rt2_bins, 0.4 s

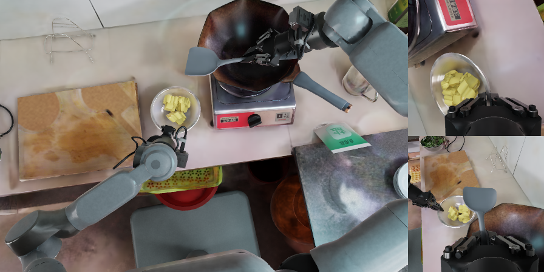R 553 -240 315, 20 59 -78, 96 -29 2, 14. L 460 -5 78, 50 -16 -85, -76 38 -52, 8. Camera 144 -54 1194, 24 -5 -97, -19 -98 0

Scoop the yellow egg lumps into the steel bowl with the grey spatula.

0 104 127 121 146 127 125 255 114 128 100 125 130 137 255
